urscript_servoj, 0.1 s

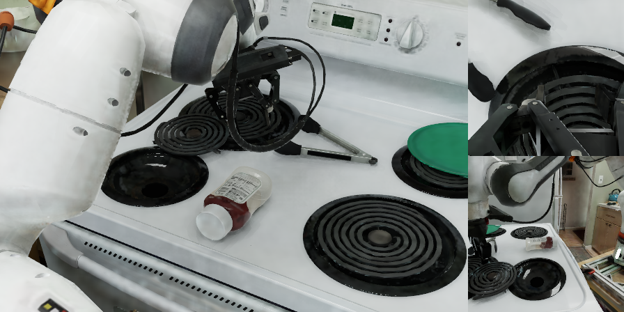R joints 66 37 22 -86 -31 124 -12, 720 -126 27, 6 -21 -98, -36 91 -22, 55. Camera -429 -316 687, 83 16 -53, 19 -98 0
servoj([1.1540, 0.6510, 0.3829, -1.4979, -0.5479, 2.1583, -0.2087])
rq_move(94)

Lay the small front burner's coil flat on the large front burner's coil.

servoj([1.1495, 0.6651, 0.3861, -1.4948, -0.5454, 2.1888, -0.2102])
